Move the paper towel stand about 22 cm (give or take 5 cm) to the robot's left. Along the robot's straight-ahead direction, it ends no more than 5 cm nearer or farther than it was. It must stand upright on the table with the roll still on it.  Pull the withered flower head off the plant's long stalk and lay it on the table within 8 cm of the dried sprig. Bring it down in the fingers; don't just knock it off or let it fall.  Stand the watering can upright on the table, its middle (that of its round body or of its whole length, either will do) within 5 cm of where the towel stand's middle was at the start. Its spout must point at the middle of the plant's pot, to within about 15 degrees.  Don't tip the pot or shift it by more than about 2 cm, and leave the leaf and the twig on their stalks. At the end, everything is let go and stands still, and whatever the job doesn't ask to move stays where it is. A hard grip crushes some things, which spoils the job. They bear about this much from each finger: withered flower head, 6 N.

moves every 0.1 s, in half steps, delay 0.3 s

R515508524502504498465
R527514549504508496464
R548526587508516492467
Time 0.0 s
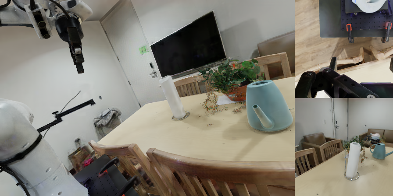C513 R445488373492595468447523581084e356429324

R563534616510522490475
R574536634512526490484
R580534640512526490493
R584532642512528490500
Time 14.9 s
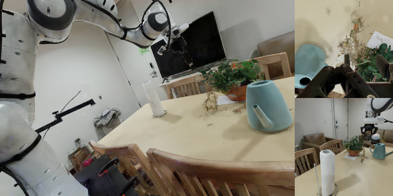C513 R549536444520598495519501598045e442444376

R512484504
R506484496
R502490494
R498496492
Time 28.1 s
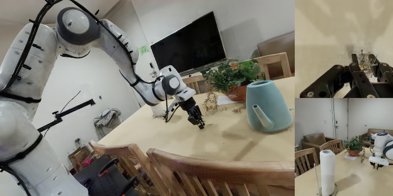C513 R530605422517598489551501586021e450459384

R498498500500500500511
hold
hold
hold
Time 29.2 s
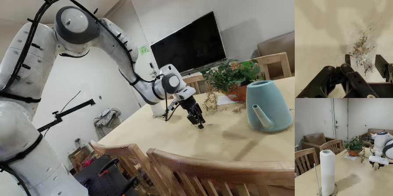C513 R533600421518598488552501585043e449456382

R535362455506476506523
R533384461506454504523
R537408467506436504521
R539426469504426502512
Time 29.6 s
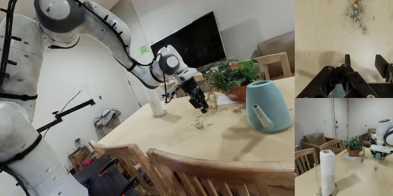C513 R542577414521597487552501586045e445447375

R547438473506420502500
R557442476506418500500
R571446478508416498500
R583450480508416496500
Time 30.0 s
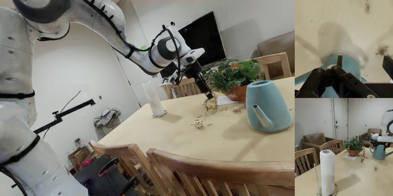C513 R550564409523597493522502598065e444442366

R593460480508416496500
R601472479508416496500
R610486481508416496500
R616496481510416496500
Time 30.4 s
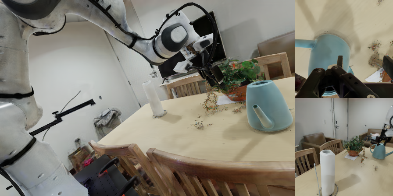C513 R560556403525597503482501598065e447442358

R624504481510416496500
R629508479512418496500
R624510485514428496500
R614510489514438496500
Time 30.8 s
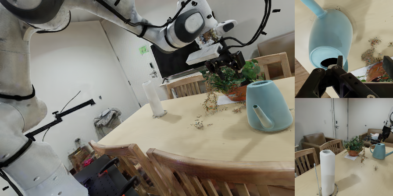C513 R573553397523597512444503583065e455449350

R584508500514458496500
R558504510514474498500
R536500515512486498500
R524496515512490498500
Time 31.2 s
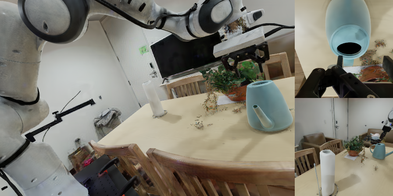C513 R587555392518597519421502562065e463461346

R518492514510492496500
R516492510510494496500
R512496508508496498500
R508498502506498498500
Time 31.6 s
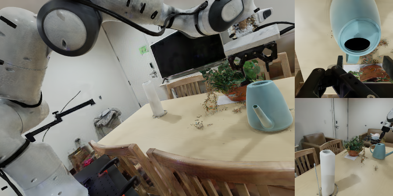C513 R590555393517596522419501558065e466467346

R504502500
hold
hold
hold
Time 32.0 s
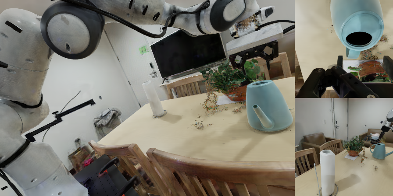C513 R591555394517595525418500557065e467469346

hold
hold
hold
hold
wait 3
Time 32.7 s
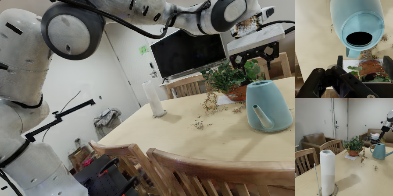C513 R591555394518595526418500557065e467469345

hold
R500524504
R504548508
R508566512
R512576516
R518574518
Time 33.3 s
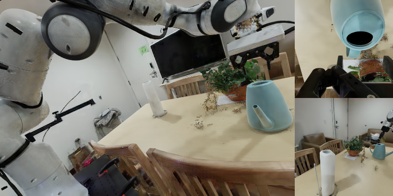C513 R591556395518595526418500557065e467470346

R524570517
R524568515
R524574515
R524554509
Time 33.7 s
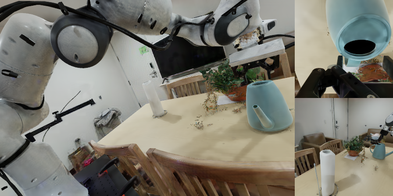C513 R592566397517595527418498557065e469476347

R522532503494500498500
R520512499494500498460
R518502496494500498460
R514500494494500498460
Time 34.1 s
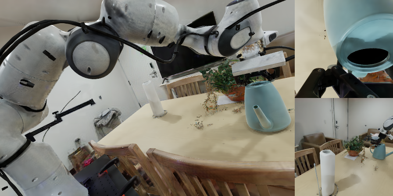C513 R592575400516595528418497558065e470482349

R510504494494500498460
R506506492494500500460
R504508492494500500463
R504504494496500500472
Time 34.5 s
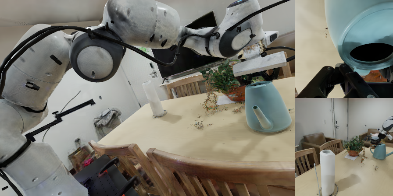C513 R594574400518594527418499558037e471484350

R502504494498500500474
R502504496498500500474
R502504496498500500474
R500504496
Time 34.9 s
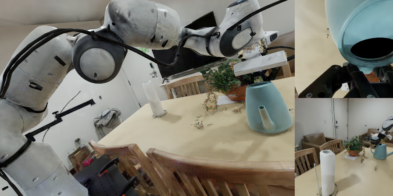C513 R594575400517595526418499557026e471485351

hold
hold
hold
R490482498
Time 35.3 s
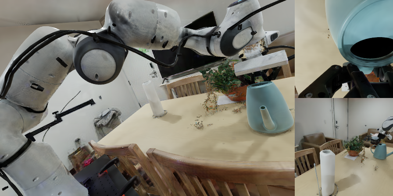C513 R595575399517595525418500557026e471484351

R482462498
R444444499494500504490
R406426502490502508490
R368408513484500512490
R340398520480498515490
R323402527480488513490
R311412531480480513490
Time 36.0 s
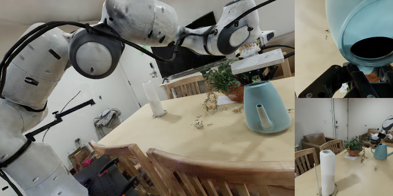C513 R590571401515596522417500556026e469477351

R305432539484470508490
R303446545488462506490
R305460553492452504490
R311468557496446500490
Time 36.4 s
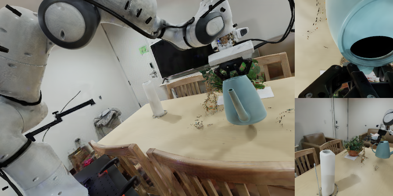C513 R571561407509598515413500549026e461459351

R319472559500442498490
R324476561500442498490
R330476563500442498490
R334476566500442496490
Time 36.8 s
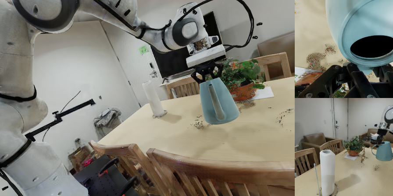C513 R549559419503599514404499527026e453447353

R338474570502440496490
R342474572502438496490
R346476576502436496490
R352476578500436496490
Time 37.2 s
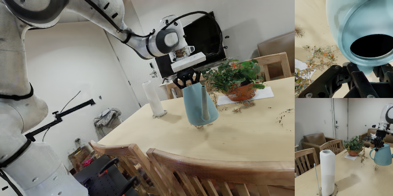C513 R528559432498599514400498498026e448441354

R358478584500434494490
R362480588500430494490
R370480589500426494490
R378482589498424496490
